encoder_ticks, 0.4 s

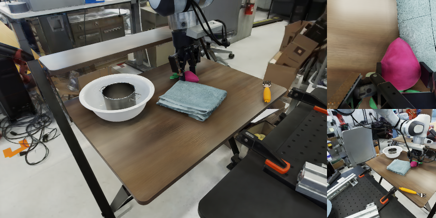R joints 18 62 -26 -76 26 121 -20, 673 -18 24, -20 -2 -98, -11 99 0, 57. Camera 212 476 374, 62 -51 -59, -64 -77 -1
2253,2752,1748,1184,2346,3420,1817,57

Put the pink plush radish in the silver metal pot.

2255,2752,1746,1185,2343,3417,1821,15
